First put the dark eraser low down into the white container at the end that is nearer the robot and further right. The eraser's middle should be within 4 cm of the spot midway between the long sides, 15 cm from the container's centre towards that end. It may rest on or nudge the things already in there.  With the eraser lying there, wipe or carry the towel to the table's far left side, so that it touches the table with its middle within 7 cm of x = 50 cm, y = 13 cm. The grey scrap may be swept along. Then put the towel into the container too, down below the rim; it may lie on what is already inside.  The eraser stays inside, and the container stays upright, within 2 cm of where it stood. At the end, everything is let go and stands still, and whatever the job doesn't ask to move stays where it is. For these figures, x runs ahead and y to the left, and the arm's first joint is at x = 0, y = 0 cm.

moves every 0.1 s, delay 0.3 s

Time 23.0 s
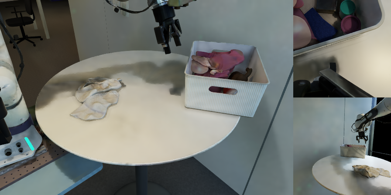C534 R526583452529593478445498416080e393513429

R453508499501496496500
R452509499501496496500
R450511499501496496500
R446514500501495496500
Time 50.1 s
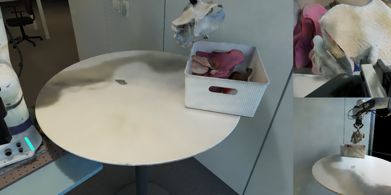C534 R547541464553584490480501402011e401516434

R542498486498499496490
R547497485498498495490
R539497487498499496490
R540504486497499496490
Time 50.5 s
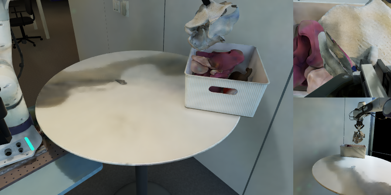C534 R558541459557582490480501402011e408519436

R540509487497499495490
R544514486498499495490
R535511489498499496490
R530519490499499500490e529521497
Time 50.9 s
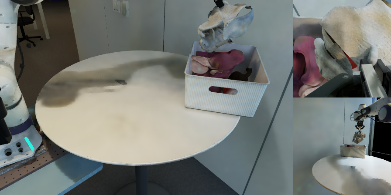C534 R567542454559580489480501402011e415523438

R525526493499498503490e531524496
R525533493500498506490
R519526493499499505490
R514530496500499507490
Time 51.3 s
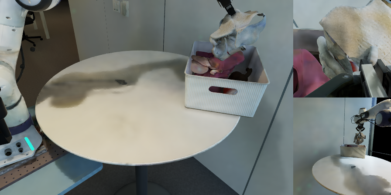C534 R577549450561579490481502402011e423529438

R508535501500499508490
R504540503501498509490
R503532503501498507490
R502534503501498508490e515515493
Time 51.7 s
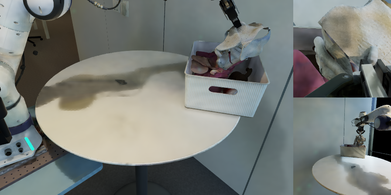C534 R582560447557582489480501402011e429534436

R501536502501498509490e515515492
R500541500500498509490
R501532498499499507490
R501535499498499507490
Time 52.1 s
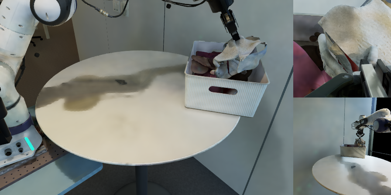C534 R583571448551586492481502402011e432538436

R500540501498499508490
R500545502499499509490
R501534501499499507490e515519495
R502535501499499506490e513517493
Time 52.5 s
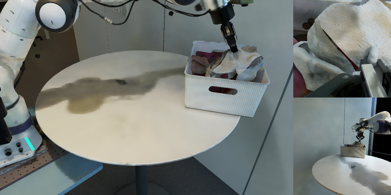C534 R583582447545589493480502402011e436541434

R502536500499499505490
R501539499499500505490
R501533501499500504490
R501531502499500503490
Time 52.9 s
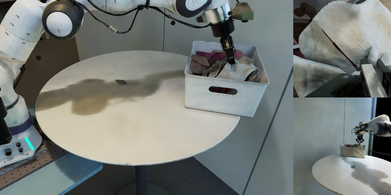C534 R583594447540592495482502402011e439545433

R501527503
R500526503498500502490
R499525503498500503490e506509494
R498524501498500503490e506509493
